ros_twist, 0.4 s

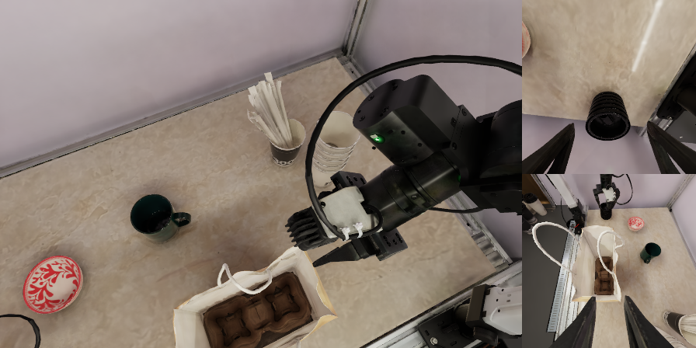R 216 -106 348, 1 71 -70, 100 -1 0, 38. L 212 421 131, -2 1 -100, -98 -22 2, 94. Camera 153 -1 762, 39 -18 -90, -42 -91 0

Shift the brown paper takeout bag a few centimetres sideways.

right_twist: {linear: {x: 0.000, y: 0.001, z: -0.001}, angular: {x: 0.00, y: 0.00, z: 0.00}}
right_gripper: {position: 0.038}
left_twist: {linear: {x: 0.001, y: 0.001, z: 0.003}, angular: {x: 0.01, y: -0.01, z: -0.01}}
left_gripper: {position: 0.094}
